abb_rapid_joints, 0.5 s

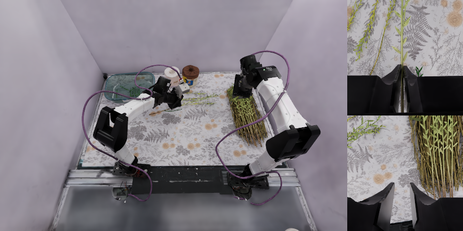R joints 14 97 102 -66 9 19, 370 -224 229, 50 -4 -86, -11 -99 -1, 25. L joints -24 95 67 -17 29 27, 364 69 130, 38 -69 -62, -89 -46 -2, 5. Camera -145 41 850, 51 7 -86, 9 -100 -3
T_ROB_R: MoveAbsJ [14.4,96.8,101.5,-66.2,8.9,18.8], vmax, fine, tool0;
T_ROB_R: g_MoveTo 25.5;
T_ROB_L: MoveAbsJ [-23.9,94.9,66.6,-16.9,29.0,26.9], vmax, fine, tool0;
T_ROB_L: g_MoveTo 5.1;

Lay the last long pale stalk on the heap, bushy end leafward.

T_ROB_R: MoveAbsJ [35.1,110.1,112.3,-77.4,17.3,48.0], vmax, fine, tool0;
T_ROB_R: g_MoveTo 25.8;
T_ROB_L: MoveAbsJ [-63.6,89.1,64.5,-19.1,-35.2,-28.3], vmax, fine, tool0;
T_ROB_L: g_MoveTo 0.0;
